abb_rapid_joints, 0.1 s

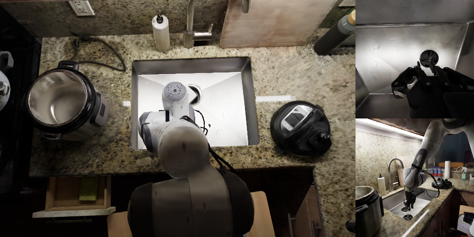R joints -5 19 2 -138 0 157 6, 491 -25 -66, -1 0 -100, 12 99 0, 35. Camera 242 4 989, 23 -4 -97, -15 -99 0
MoveAbsJ [-5.4,18.8,2.4,-138.1,-0.3,157.3,5.6], vmax, fine, tool0;
g_MoveTo 34.8;

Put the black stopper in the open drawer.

MoveAbsJ [-5.4,20.4,1.9,-137.2,-1.0,158.4,5.4], vmax, fine, tool0;
g_MoveTo 34.9;
